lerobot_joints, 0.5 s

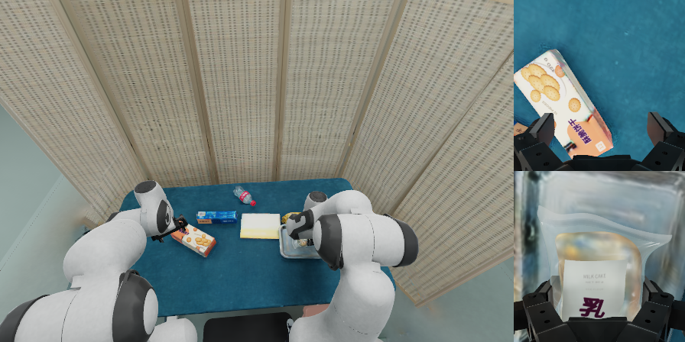R joints -15 17 10 -141 -8 157 39, 480 -290 55, 0 0 -100, -99 -13 0, 68. L joints 19 -14 -10 -149 -4 135 118, 419 316 211, 0 -1 -100, -49 87 -1, 85. Camera -79 -42 1120, 69 -1 -72, -2 -100 -1
{"right_j1.pos": -15.3, "right_j2.pos": 17.0, "right_j3.pos": 9.5, "right_j4.pos": -140.8, "right_j5.pos": -7.5, "right_j6.pos": 157.2, "right_j7.pos": 38.6, "right_grip.pos": 81, "left_j1.pos": 19.2, "left_j2.pos": -13.6, "left_j3.pos": -10.1, "left_j4.pos": -148.6, "left_j5.pos": -3.7, "left_j6.pos": 135.2, "left_j7.pos": 117.9, "left_grip.pos": 99}

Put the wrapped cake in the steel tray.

{"right_j1.pos": -15.3, "right_j2.pos": 17.7, "right_j3.pos": 9.5, "right_j4.pos": -140.4, "right_j5.pos": -7.9, "right_j6.pos": 157.3, "right_j7.pos": 39.4, "right_grip.pos": 80, "left_j1.pos": 19.2, "left_j2.pos": -13.6, "left_j3.pos": -10.1, "left_j4.pos": -148.6, "left_j5.pos": -3.7, "left_j6.pos": 135.2, "left_j7.pos": 117.9, "left_grip.pos": 99}
